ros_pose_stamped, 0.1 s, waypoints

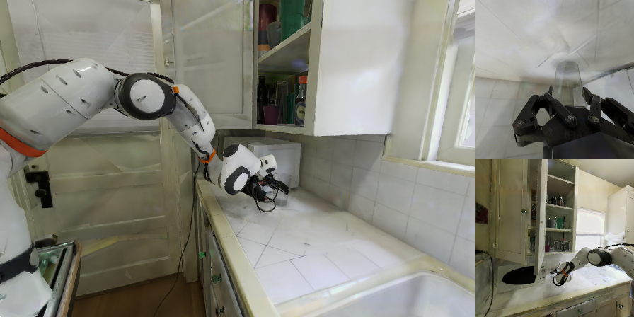R 847 0 75, 79 1 -61, 0 100 1, 75. Camera 209 -572 390, 56 80 -20, 82 -57 0
pose: {position: {x: 0.8474, y: -0.0002, z: 0.0750}, orientation: {x: 0.003, y: 0.898, z: 0.004, w: 0.441}}
gripper: {position: 0.0748}

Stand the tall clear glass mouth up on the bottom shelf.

pose: {position: {x: 0.8530, y: 0.0008, z: 0.0690}, orientation: {x: 0.001, y: 0.902, z: 0.003, w: 0.433}}
gripper: {position: 0.0348}
